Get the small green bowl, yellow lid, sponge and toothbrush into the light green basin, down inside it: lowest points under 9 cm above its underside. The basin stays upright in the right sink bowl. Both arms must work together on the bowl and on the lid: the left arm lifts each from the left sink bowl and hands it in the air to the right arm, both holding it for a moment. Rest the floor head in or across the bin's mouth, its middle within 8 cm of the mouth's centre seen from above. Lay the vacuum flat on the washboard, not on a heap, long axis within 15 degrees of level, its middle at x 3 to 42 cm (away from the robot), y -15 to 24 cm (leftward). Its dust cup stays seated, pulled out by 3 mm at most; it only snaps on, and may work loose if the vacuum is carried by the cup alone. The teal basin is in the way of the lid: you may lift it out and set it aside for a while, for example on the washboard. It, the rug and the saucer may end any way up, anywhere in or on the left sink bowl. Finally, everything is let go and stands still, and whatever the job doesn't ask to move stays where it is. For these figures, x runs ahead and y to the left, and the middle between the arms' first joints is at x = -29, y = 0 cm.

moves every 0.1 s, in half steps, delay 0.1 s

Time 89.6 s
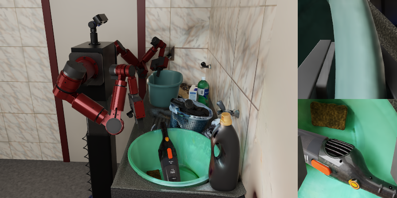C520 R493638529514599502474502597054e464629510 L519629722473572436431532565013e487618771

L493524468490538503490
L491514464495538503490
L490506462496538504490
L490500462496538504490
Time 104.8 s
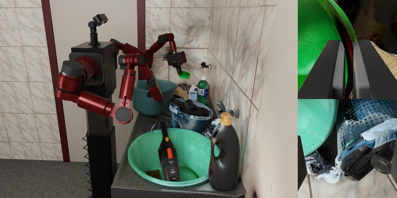C520 R525613564544580540485463592054e474617516 L567615710528594481434534567004e505589758

R565464595527508482500 L520466383500526482496
R562474601530506483500e496520560 L512474380502530486496e519492417
R561482604529506486500e492526569 L506476378505534484496e514494412
R553484603527506487500 L498482374507538483496
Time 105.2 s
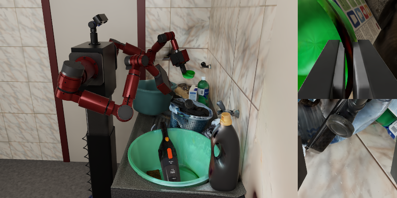C520 R540607585557563552485446583054e474620528 L570609685535590475456539581004e509586742

R549484594524506486500 L490486377510540484496
R536490567515504490500 L482490379513542485496
R522494545511502495500 L478494379514546484496e496492415
R511496521507500496500e494506519 L473498379516548483496e490498409
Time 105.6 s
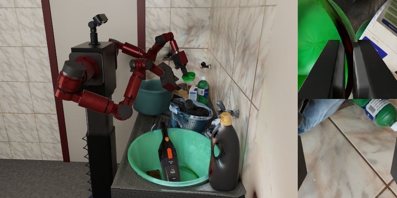C520 R549604600564552556484438576054e472623537 L568607659538588472490534594004e510582726

R501500506e496504511 L465502377516548483496
R499496507 L466502387516546483496
R501494502 L471500396517542485496
R503496501 L479500426513530489496e476498429
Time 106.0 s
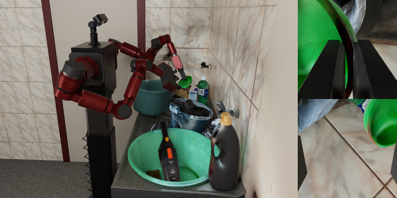C520 R548605601564552557483437576054e472624540 L562608634539587470527521594004e507580710

L485498452505520493496e478514446
L491502473502510499496
Re498500510 L496502493
Re498500510
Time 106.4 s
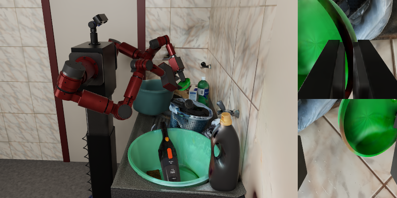C520 R549604601564551557483437576054e472624539 L560608628539587469536517592004e504580701

hold
hold
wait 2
R504502507503504496500 L500490500
R508506512506508495500 L500480500
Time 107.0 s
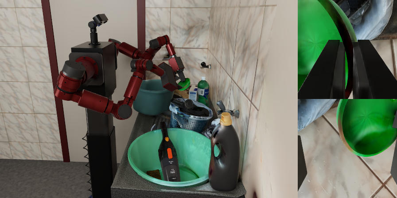C520 R549604601566550557483436575054e470625541 L560607628539587469536517592004e504579701

R511516521510510493484 L500474500
R516518528513514489484 L500474500e493496486
R518522527508510494491 L500486500e492506484
R521524525504504498494 L496498496
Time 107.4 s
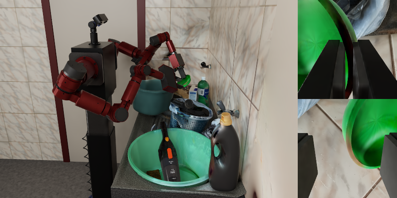C520 R553607606574541554485432572038e466630544 L560603628539587469536517592004e503577699

R521516521502502499495
R519514515
R511506508501500502466
R501500502500500500466
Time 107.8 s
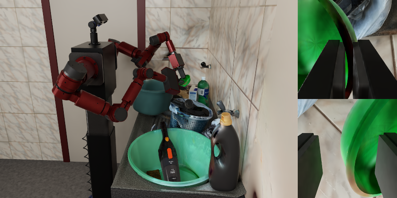C520 R557610610574540554486431571017e465630546 L560603628539587469536517592004e503578699

R500498500500500500484
hold
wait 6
L500500500500500500540
L500500500500500500540
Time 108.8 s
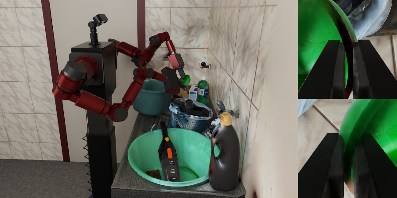C520 R557610610574540554486431571005e465630546 L560603628539587469536517592017e503578699

L500500500500500500534
L500500500500500500513
hold
hold
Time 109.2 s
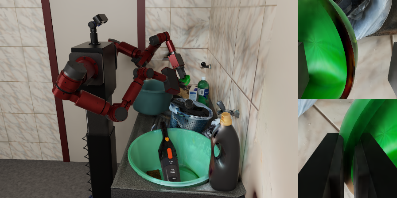C520 R557610610574540554486431571005e465630546 L560603628539587469536517592051e503577699

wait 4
L494486505
L487470511
L488466521498498501500
L492466533498496501500
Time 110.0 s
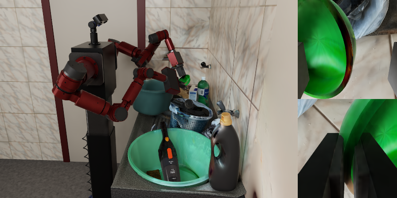C520 R557610610574540554486431571005e465630546 L557598631538587469536517592051e503578700

R496500484497500499496 L511488557496488502500e509526522
R491498469496500500496 L527510581494484505500e512544534
R486496436492498502496 L532526596494482510507
R481492409488498504496 L538526608493478508507
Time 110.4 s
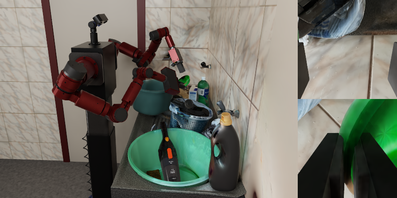C520 R555610602573543553486434573005e466630542 L561598647538587470525521594056e506583708

R486498391479498504496 L538526613493476508505
R489506383473496504496e514488448 L535528615496478509500
R496514379470498506496e518482451 L524530615496478511500
R499522382464496509496 L516530617498478510500
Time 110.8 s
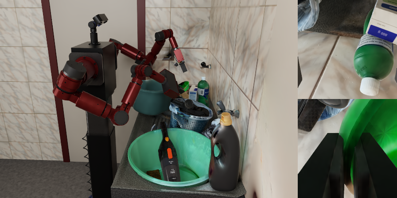C520 R551612578569556546486448584005e469627530 L568604671537589473507526596061e508590721

R505526379462494508496 L509532616500480509505
R510528381462494508496 L500534616501480511505
R514536384464494509496 L491534616502480513500
R519538386467494510496e505480460 L485534614504480512500
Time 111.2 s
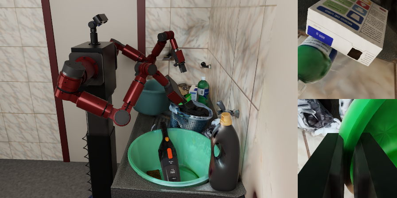C520 R553619553562572531483474595005e472622518 L568611697533592479490526596065e508597734

R523546390468492512496e504480467 L478534614504482512500
R528550399472490512496 L471534613504484513500
R533554396474492511496 L469538609506482513500
R537556399475492512496 L469542607506482513500e476526572
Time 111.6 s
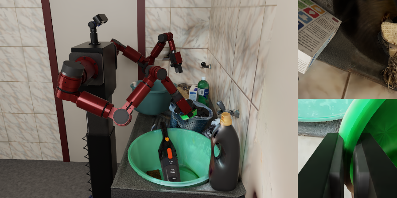C520 R559630530554583518478494597005e473617510 L562618721526595486475520595065e504603747

R533564405478490513496 L470556602506486513500e470530575
R533568410479490511496 L473566603507486510500
R528584426482494509496 L477584588505486511500
R520596441487496509496 L481596574505488511500
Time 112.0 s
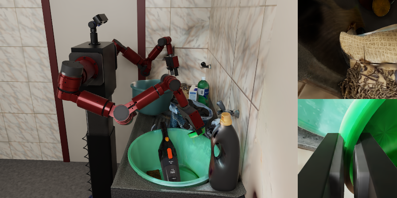C520 R567646512546588508471507595005e473613506 L556632741520598492464514592065e497611759

R508610467492498506496 L486606556504492509500
R499616489 L490614543504494507500
R493622495497502499496 L495618530503496505500e456542529
R493622495494504496496 L498620519503496505500e460536522
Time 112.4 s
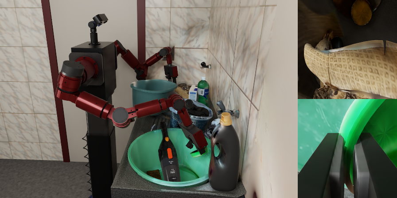C520 R569670507546589504471511595005e470619508 L555656750516599495459511591065e489621765

R490612494493506495496 L499622516503498505500
R487598493494506492496 L501620511
R488576495495504494496 L500620509500498504500
R489556496496504497496 L500620509501498506500
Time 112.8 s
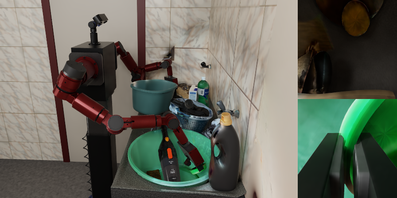C520 R567690505551586497476517595005e465628510 L557682753514599496458509590065e483628766

R494542496 L500612509
R495536498499502498496 L501602506502498504500e498508492
R497518499498502496526e493512513 L500574504e503502496
R497506499498500501526 L500544504
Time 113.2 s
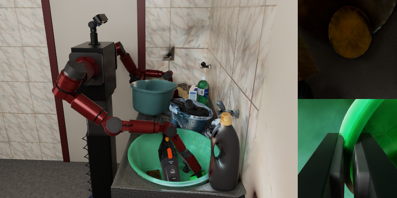C520 R567697504553585495478520596016e463631512 L557703755512599498456507590065e481631764

R499502503500500500514 L498520501
L499504498
L500500500
hold
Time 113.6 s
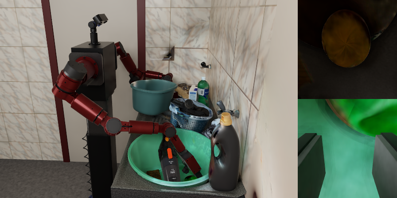C520 R567697505553585495478519596030e462631513 L557706755512599498456507590065e482631763

hold
R501486502502498504500 L510510502506498495505
R502470504503496505500 L520520504513496489505
R507436505503496505500 L527536505519496484508
R507412505505494506500 L537548506523494479507
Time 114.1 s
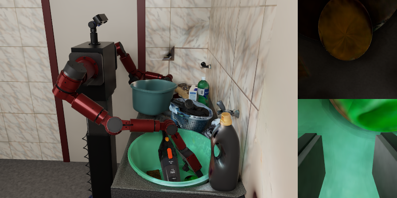C520 R566691505549587497475517595030e465628512 L562710757521598508454503589075e481633760

R509392504504494504500 L523554502516496488500
R508384503504496504500 L512552501509500496500
R505382506504496503500 L505540502
R501380506504498503500 L502530499
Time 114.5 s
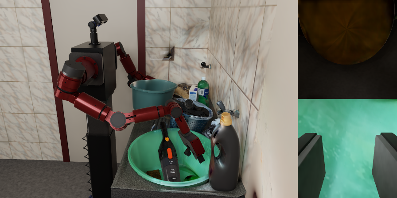C520 R567667507544590503471512595030e470621508 L566720758527595516453498588077e482635755

R473396513507498505500 L500522500
R447408520509498509500 L500516500
R422434523509500509507 L500508500500500500460
R406456527509502509507 L502500499500500500460
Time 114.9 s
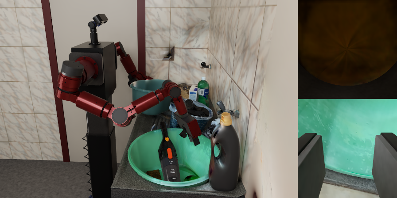C520 R555647511538592508469504595035e471617505 L566724758527595516453498588060e483634753

R397472527510504511506 L500500500500500500460
R398474528512502510500 L500500500500500500460
R395474528510502511505 L500500500500500500460
R395474528510502511500e488528517
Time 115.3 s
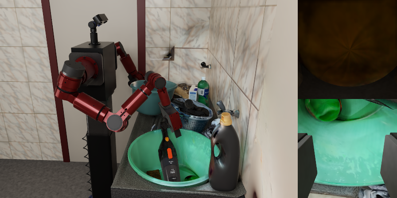C520 R531641517529594515472494596044e466623504 L566724758527595516453498588060e483634753

R407476528510502511505e494524523
R414478529510502511500
R438484520507500505500
R464490513505500502500
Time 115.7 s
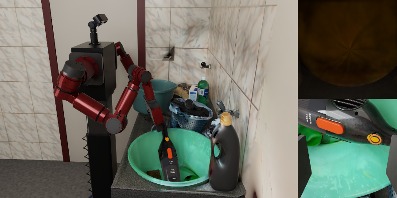C520 R513636522523595521473485595048e465627506 L566724758527595516453498588060e483634753

R483496506
Re496498488
Re496496487
hold
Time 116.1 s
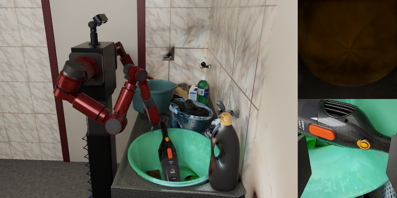C520 R511636523522595522473484595048e465627506 L566724758527595516453498588060e483634753

hold
hold
L501482502
L502466504
L496436506496500502490
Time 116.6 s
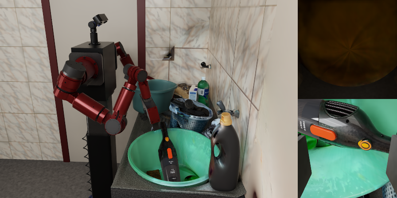C520 R511636523522595522474484595048e464627505 L566720758527595516453498588060e483634755

Re493494477 L492410506494500505490
Re491492473 L483396506491498509490
R499500494 L476388501487498513490
L477384498483500515490e518456545
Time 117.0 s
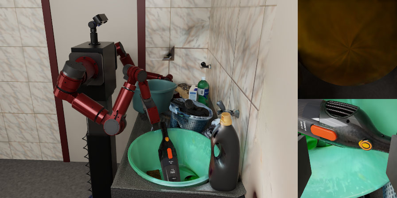C520 R511636523522595522474484595048e463626503 L561699758518598509452501588060e482630763

L477384498483498515490e523448542
Re492492475 L477382503485498514490
Re491492473 L475382499483498515490
R497500495 L480382492484498512490
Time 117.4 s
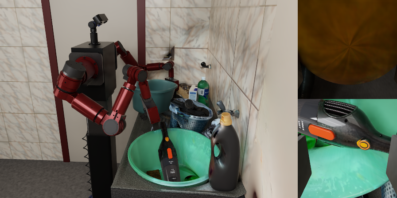C520 R511636523522595522474484595049e463626501 L554674757504600495451506587060e487620769

L481382485486498512490
R504492518505502497500 L488386470484498508490
R509484531509504496500 L499388458484498504490
R517468556515506490500e510496511 L508396440487496497490
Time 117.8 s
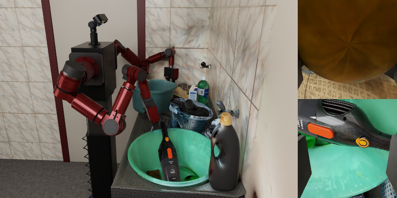C520 R512634526524594524475482595049e464626502 L551650751496599484449512585059e494610768

R521456579524508486500e515496521 L515404428490496494490e530458479
R525448590528510484500 L523418415490498489490e529462472
R528444600529512481500 L531426409493496486490
R527444603530510480500 L534438403495496485490
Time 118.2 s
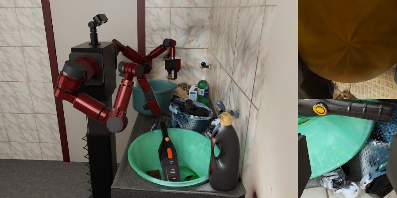C520 R518623545539583540481465592049e467626510 L555631733504597477447522582059e500603761

R528446605531510482500 L537446399496496482490
R530450606530510483500 L538448396496496479490
R531452607530508483500 L537448395496496479490
R535460606530510483500 L531452393496498482490
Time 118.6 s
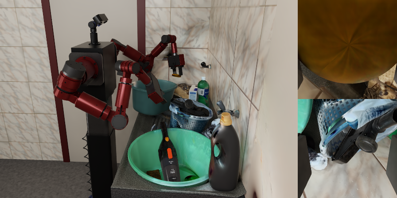C520 R526611567554565553482447583049e467629523 L564620711519595475447532579059e505599749

R537464607530510483500e481528579 L528454390496498482490
R542472607530508483500e472530583 L523460388494496483490
R546478611530508483500 L517464386493496486490
R545484603529508486500 L509470384494498487490
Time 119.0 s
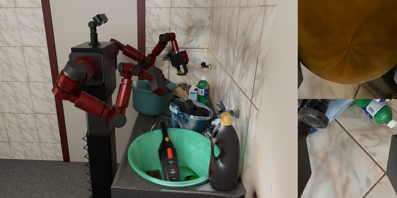C520 R537603589568543560480432571049e463634538 L570611687532590472449542575059e508595736

R540488594525506488500 L501472381493498486490
R528492569518504491500 L494480380492498488490
R514496547513502494500 L489486380491500491490
R505500524505500497500 L483492381491500491490
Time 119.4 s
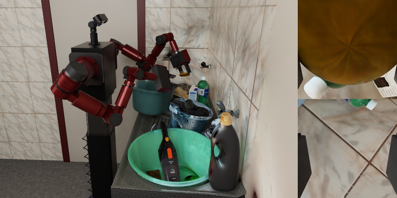C520 R544601604574528561478424561049e457637548 L570607662541585467452551571060e508593721

R498502510 L476496380491500491490
R497500504 L473500379489500492490
R497500504 L472500382490500494490
R497500504 L472502391491500496490
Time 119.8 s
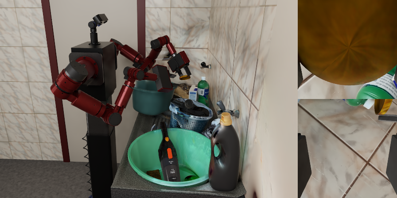C520 R544601604574528561478424561049e457637549 L565606636547579462454559567060e505593708

R497500504 L476500398490502494490
L482500428494502496490
Re504500487 L487502455497500499490
Re504500487 L494500479
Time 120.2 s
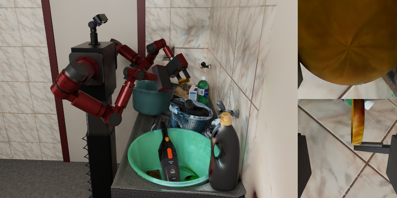C520 R544601605573528562478424561049e457637548 L561606620549576457456564563060e502593699

L497500495
hold
hold
R509502509500500500494
R518504518500500500494
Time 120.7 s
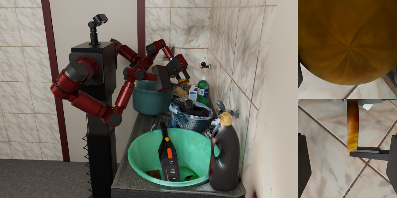C520 R545601605573528562478424561045e457637548 L561606619549576457457564564060e501592698

R527508527500500500484
R535510534500498500485
R532512533500498500493
R529512528
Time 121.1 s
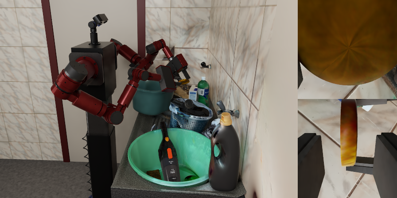C520 R551603612573528562477424561029e459635550 L561606619549576457457564563060e501592698

R524510522
R521508519
R510504511500500500472e509492491
R501502502498500501472e507496487
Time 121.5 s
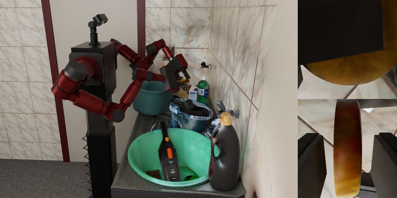C520 R556605616573528562477424561012e461633551 L561606619549576457457564563060e501592698

R503502496498500501488
R500498500500500500491
R500500500500500500491
R500500500499500498491
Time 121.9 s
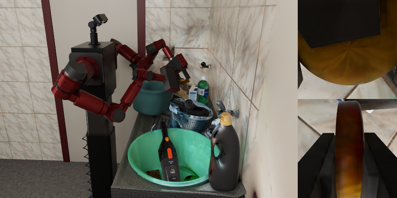C520 R556605615573528562478424561010e461633550 L561606619549576457456564563060e501592698

hold
hold
hold
hold
L500500500500500500519
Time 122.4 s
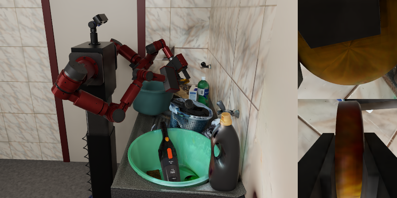C520 R556605615573528562478424561010e461633550 L561606619549576457457564563060e501592698

L500500500500500500519
L500500500500500500512
hold
hold
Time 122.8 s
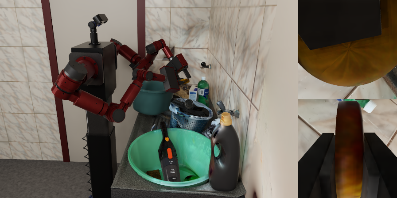C520 R556605616573528562477424561010e461633550 L561606619549576457457564563078e501592698

hold
L492488506
L486476512
R488496490 L488474535
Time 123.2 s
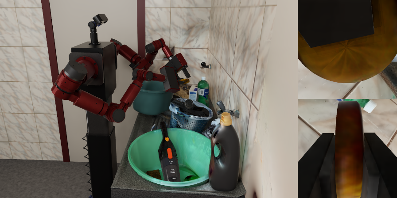C520 R556605616573528562477424561010e461633549 L559604620549576457457564564078e502593699

R474490479 L488478557
R457488459499500503491 L499492583500500500488
R444486441496500504491 L507502604500500500488
R446502415484498512491 L501506614497506508490
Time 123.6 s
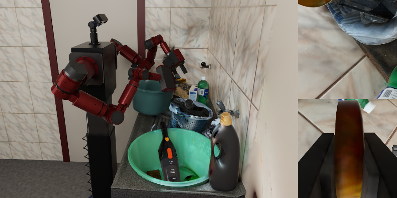C520 R546603607572531562479425563010e461634545 L558601637549576457457564564067e504596708

R451520397472498521491 L492506614496512515493
R461524390466498521491 L485502613495518521500
R466528392465498524491 L477502610492524529500
R467530389463498525491 L469500609492526533500
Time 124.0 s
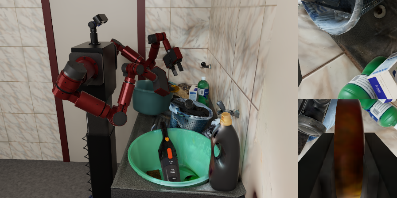C520 R536610584562559552490440579010e467630535 L553603661527581448457559569060e506600724

R467528389464496522491 L465498609491530536500
R465534390463498525491e524468468 L469498598490528534500
R464538391461498526491e519470475 L471498590493524530500
R463538398461496526491 L480498563495518521495
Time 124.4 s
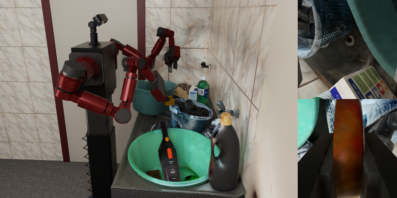C520 R527618560546582533497464593010e473623525 L545603683493581441459551576060e507597736

R462544396460498527491 L489496541497510513495e500484531
R462552401458498528491 L494498519498504505500
R459560404454498529491 L501500506
R456570412453498530491
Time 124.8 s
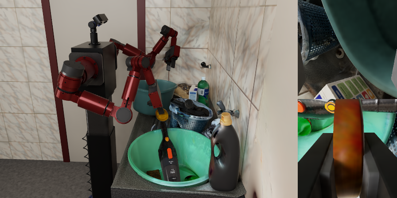C520 R518630539526597503500497600010e473620518 L544603688486579441460551576056e508594740

R456578421453498530491
R457588432453498530491
R458596438454498529491
R465602453464498522491
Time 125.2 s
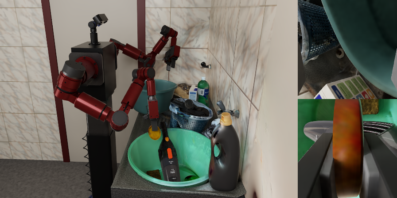C520 R509649523504595468495532595010e468625513 L544603688486579440460551576056e508594741

R474606466474498515491
R485612479487500511491
R493614490496500506491
R496606487501500506491
